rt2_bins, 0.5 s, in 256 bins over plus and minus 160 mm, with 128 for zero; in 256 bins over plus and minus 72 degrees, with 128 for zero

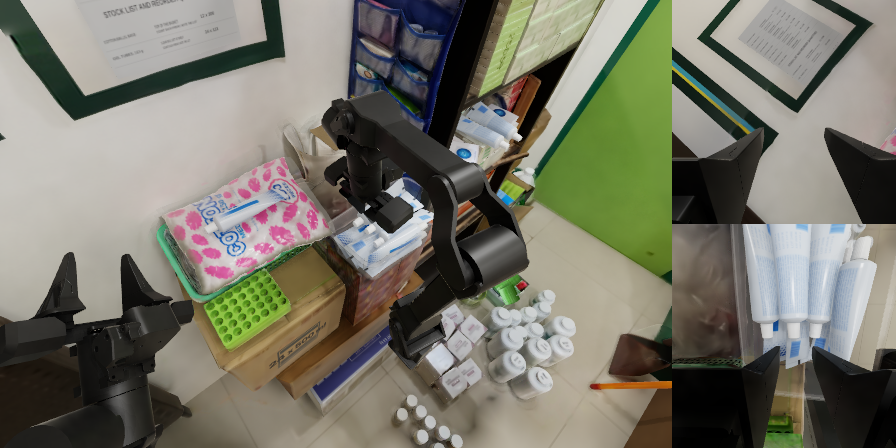R 222 -302 154, -1 -14 -99, -100 -2 1, 29. L 256 104 340, 88 -31 36, 10 -62 -78, 56. Camera -65 10 663, 48 -38 -79, -63 -78 0

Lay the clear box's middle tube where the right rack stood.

0 128 125 114 128 128 129 167 128 128 128 128 128 128 89
